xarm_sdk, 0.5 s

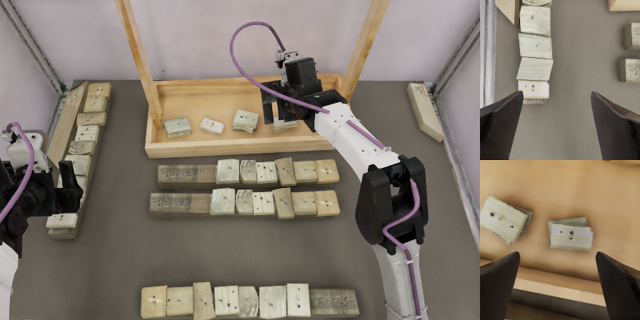R 585 -98 103, 69 19 -70, 24 -97 -3, 87. L 304 386 196, 76 2 -65, 2 -100 0, 80. Camera -20 6 875, 51 1 -86, 1 -100 -1
right.set_servo_cartesian([584.8, -98.3, 103.3, -177.4, -45.7, 12.0])
right.set_gripper_position(838)
left.set_servo_cartesian([304.0, 386.0, 195.9, -179.6, -49.7, 1.1])
left.set_gripper_position(773)

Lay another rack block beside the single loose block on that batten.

right.set_servo_cartesian([596.3, -110.4, 81.9, -179.2, -45.3, 9.6])
right.set_gripper_position(836)
left.set_gripper_position(779)
